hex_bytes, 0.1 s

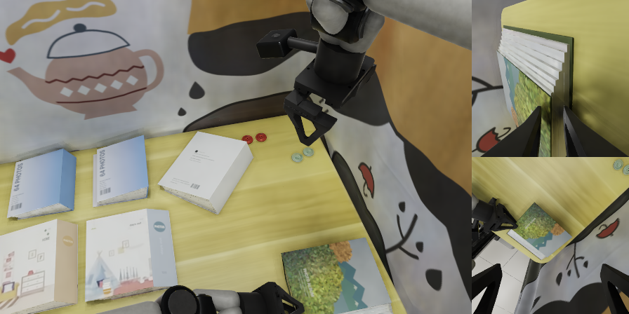R 124 426 408, -3 100 -1, 58 3 81, 89. L 109 766 249, 82 55 18, -55 83 -5, 20. Camera 791, 0 78 62, 100 0 0

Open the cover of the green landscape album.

80080080080080080002F800800800800800800E65
